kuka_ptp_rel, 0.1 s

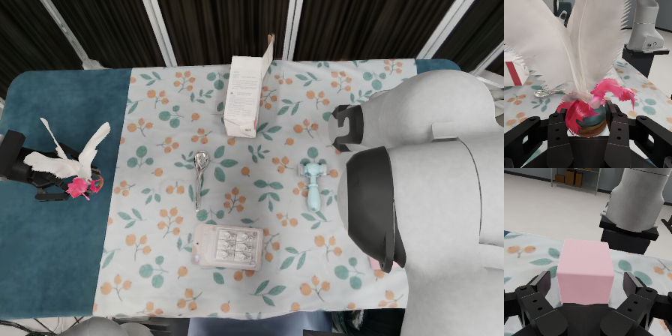R joints 19 40 -23 -116 0 90 110, 317 -319 57, -89 -13 -43, -21 97 14, 85. L joints 43 29 2 -120 -39 84 116, 361 381 136, -7 -94 -32, -100 8 0, 40. Camera 152 -10 844, 36 3 -93, 9 -100 0

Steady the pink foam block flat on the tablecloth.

R: PTP_REL {A1 -0.02, A2 -0.11, A3 0.01, A4 -1.03, A5 0.00, A6 0.89, A7 -0.01}
R: GRIP(84.9)
L: GRIP(0.1)
